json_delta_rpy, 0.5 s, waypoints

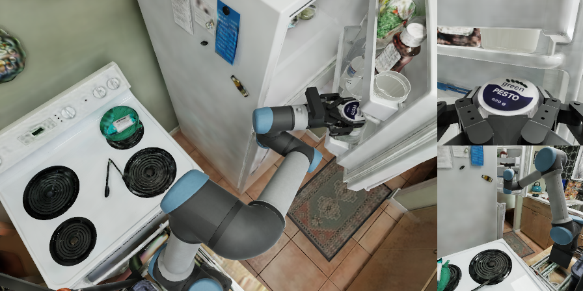R 672 -127 474, 57 -82 3, -82 -57 8, 71. Camera 139 33 1099, 34 20 -92, 50 -86 0

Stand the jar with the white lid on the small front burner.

{"arm": {"position": {"x": -17.2, "y": 46.8, "z": 7.0}, "rotation": {"roll": -20.6, "pitch": -5.9, "yaw": 4.2}, "grip": 0.37}}
